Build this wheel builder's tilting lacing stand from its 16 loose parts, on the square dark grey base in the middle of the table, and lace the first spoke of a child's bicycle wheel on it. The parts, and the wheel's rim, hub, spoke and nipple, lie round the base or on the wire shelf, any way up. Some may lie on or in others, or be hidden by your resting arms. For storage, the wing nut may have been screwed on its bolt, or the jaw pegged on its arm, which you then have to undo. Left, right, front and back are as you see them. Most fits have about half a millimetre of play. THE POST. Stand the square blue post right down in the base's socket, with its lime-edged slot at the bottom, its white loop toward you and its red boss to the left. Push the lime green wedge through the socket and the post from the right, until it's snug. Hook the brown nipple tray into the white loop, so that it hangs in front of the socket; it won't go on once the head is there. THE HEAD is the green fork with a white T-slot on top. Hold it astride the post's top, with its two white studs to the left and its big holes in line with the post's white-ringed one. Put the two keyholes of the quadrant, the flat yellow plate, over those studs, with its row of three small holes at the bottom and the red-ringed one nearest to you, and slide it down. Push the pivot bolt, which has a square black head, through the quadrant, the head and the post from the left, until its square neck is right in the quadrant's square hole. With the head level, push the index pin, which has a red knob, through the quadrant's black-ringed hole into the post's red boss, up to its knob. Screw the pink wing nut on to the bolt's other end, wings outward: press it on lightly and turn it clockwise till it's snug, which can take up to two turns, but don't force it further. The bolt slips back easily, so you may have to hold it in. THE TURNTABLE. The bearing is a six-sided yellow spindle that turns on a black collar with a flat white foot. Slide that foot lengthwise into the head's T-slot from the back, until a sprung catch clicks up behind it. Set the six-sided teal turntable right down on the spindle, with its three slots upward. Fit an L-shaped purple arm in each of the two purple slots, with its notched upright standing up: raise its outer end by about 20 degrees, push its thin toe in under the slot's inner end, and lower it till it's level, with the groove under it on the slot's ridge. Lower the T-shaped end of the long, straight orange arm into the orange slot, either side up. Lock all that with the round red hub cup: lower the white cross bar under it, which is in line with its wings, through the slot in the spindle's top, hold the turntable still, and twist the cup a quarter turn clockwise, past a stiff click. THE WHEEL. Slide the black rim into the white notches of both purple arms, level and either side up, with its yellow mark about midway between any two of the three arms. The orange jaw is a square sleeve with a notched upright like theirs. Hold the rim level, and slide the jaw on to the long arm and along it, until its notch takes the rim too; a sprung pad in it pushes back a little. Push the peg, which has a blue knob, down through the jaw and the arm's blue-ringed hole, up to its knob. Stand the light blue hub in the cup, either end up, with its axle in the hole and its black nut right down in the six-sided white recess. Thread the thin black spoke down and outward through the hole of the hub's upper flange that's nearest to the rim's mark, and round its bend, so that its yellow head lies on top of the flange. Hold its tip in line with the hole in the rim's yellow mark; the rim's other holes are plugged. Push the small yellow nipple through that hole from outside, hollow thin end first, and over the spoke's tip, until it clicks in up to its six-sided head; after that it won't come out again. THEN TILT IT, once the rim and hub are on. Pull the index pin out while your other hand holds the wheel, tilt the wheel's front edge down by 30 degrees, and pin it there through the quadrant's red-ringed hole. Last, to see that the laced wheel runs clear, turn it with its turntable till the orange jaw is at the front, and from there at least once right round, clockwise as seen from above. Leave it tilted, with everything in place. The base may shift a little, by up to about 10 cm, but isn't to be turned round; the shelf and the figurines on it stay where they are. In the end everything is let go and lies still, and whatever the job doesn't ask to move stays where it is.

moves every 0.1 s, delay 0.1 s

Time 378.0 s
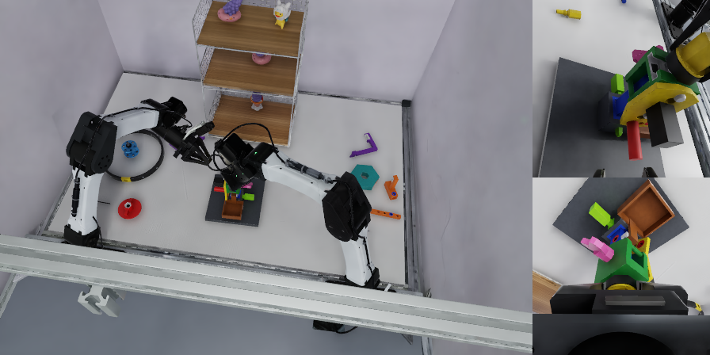C557 R476763421471588539422502437033 L457769438579542456481449416021

R495514481492496499490
R496514481492496499490
R495514481492496499490
R495514481492496499490
R495513481492496499490
R496514481492496499490
R497509490496498500490
R498505496499500500490
R499503501501501500490
R499501505503502500490
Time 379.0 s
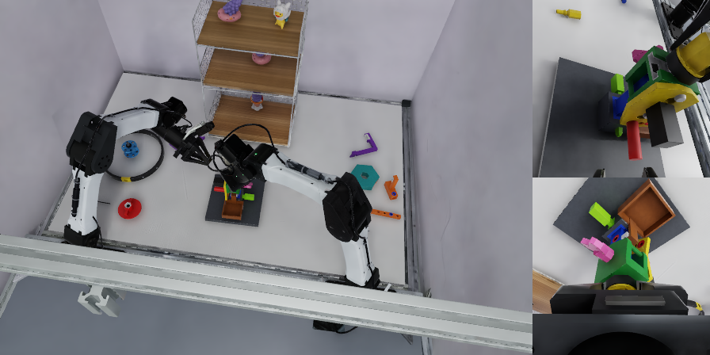C557 R476763421471587540422503437033 L457769438579542456481449416021

R500499508504502501490
R501497511504503501490
R502496512505503501490
R502495514505504502490
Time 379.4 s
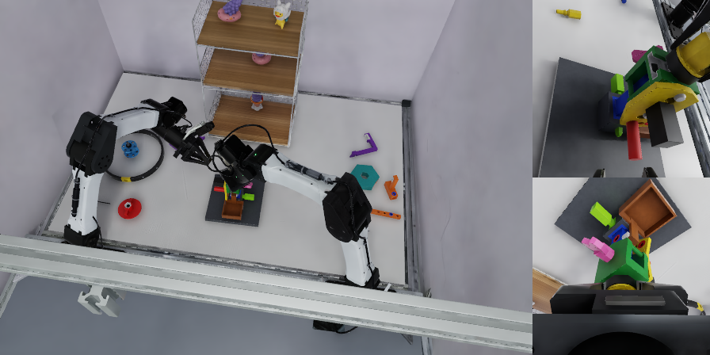C557 R476763421472587540422504438033 L457769438579542456481449416021

R502494517506504502490
R503492519507505502490
R503492519507505502490
R502492519507505502490
R502492518507504502490
R502492518507504502490
R502492518507504502490
R501492518507504502490
R501492517507504502490
R501492517507504502490
R501493516507504502490
R502493515506504502490
R502493515506504502490
